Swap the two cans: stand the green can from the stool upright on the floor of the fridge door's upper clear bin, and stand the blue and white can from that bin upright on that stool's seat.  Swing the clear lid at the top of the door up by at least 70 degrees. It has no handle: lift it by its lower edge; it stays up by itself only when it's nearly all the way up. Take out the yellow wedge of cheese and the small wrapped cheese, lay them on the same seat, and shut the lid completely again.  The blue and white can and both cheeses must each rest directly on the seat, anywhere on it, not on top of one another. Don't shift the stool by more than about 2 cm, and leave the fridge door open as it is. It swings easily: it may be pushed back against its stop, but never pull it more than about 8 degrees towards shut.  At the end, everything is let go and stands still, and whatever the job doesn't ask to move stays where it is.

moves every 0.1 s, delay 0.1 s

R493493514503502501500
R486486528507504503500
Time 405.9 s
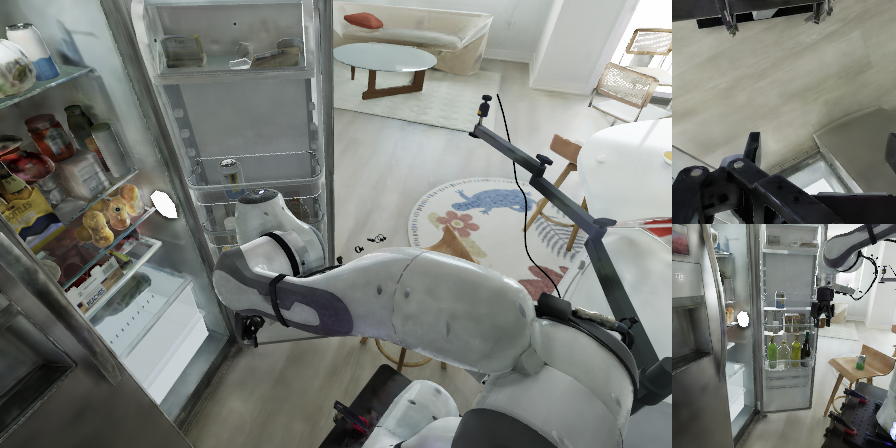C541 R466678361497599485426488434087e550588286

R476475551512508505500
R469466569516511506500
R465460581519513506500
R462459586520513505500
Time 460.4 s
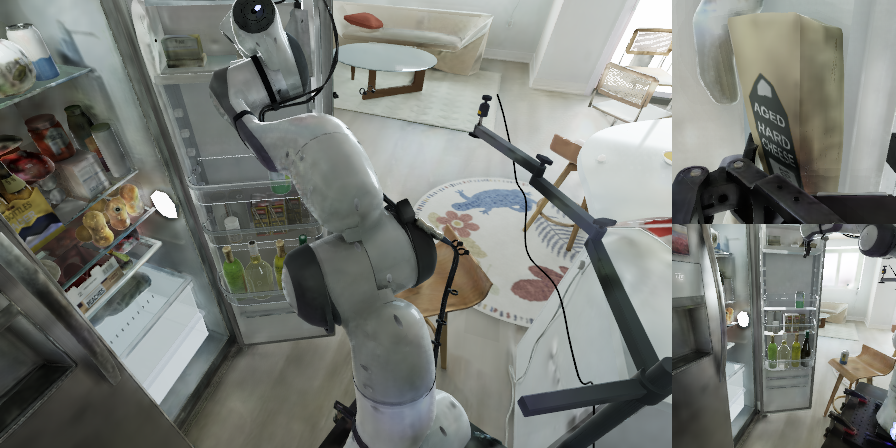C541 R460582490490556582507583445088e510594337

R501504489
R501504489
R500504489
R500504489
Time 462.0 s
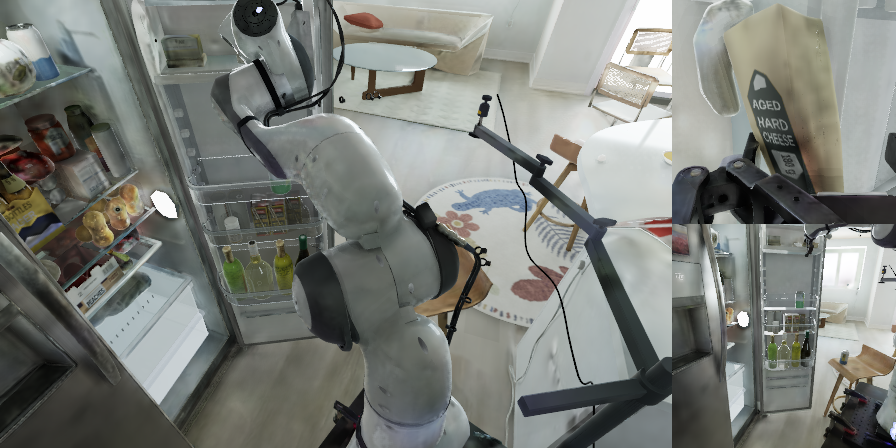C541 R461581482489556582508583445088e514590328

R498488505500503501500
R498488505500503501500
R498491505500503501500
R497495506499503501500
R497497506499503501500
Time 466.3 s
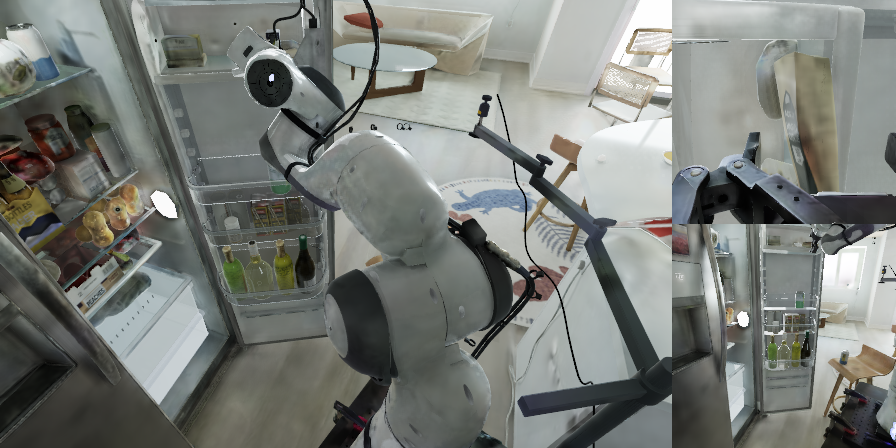C541 R468573476490524597502597476088e524585315

R498499506504499500475
R497497506504499499478
R496496505504499499488
R497496506503499499500
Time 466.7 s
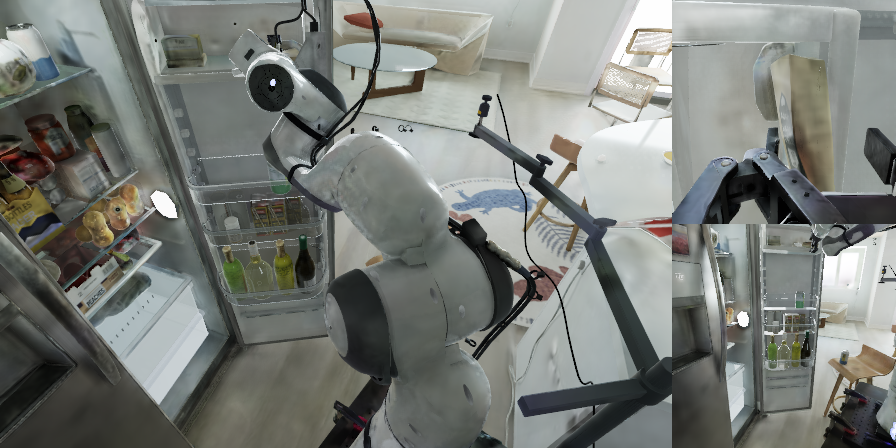C541 R468574476491523597501597477062e524585315

R497496506503498499500
R497497506
R497498505
R497498504
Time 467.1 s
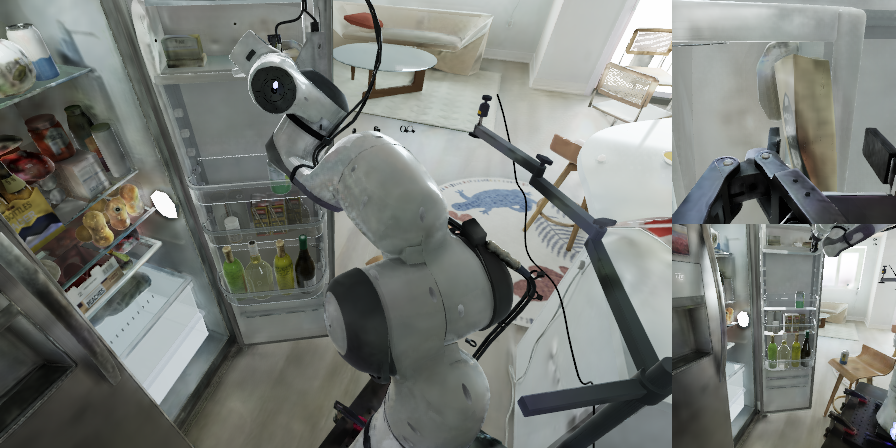C541 R468573477489522597502598479062e524585316

R497497502
R498496502
R499495501
R500497501
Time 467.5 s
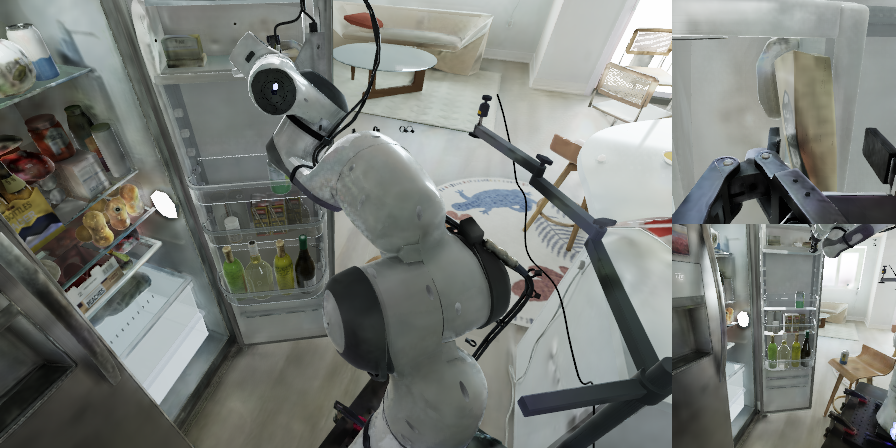C541 R467573477489521597503598479062e524585316

hold
hold
hold
hold
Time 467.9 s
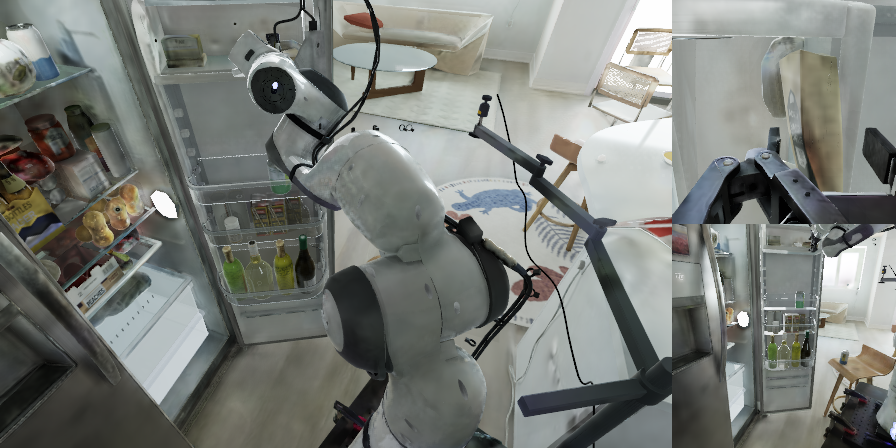C541 R467573477489521597503598479062e524585317

hold
R501500500500501500460
R501500500500501500460
R501500500500501500460
R501500500499501501460
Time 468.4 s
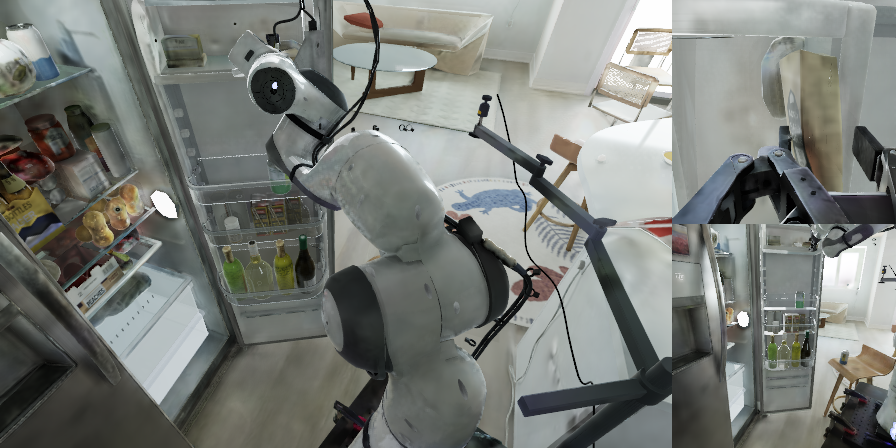C541 R467572477489520597503598480039e524585317

R501500500499501501461
R500502500499501501471
R500503500499501501475
R500503500499501500475
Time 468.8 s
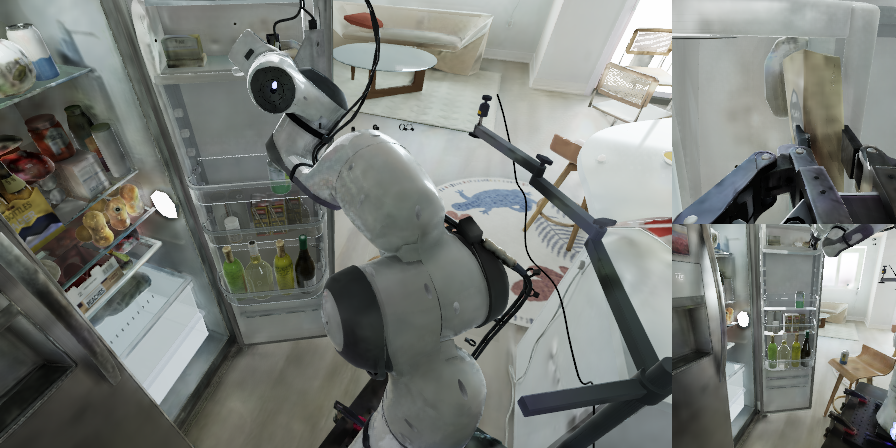C541 R467572477489520597502598480026e524585317

R500503500499500500475
R501504500
R501504500
R501504500
R501504500
R500504500
R501504500
R501504500
R500504500
R500504500
R500504500
R499496492
R497489485
R498489466
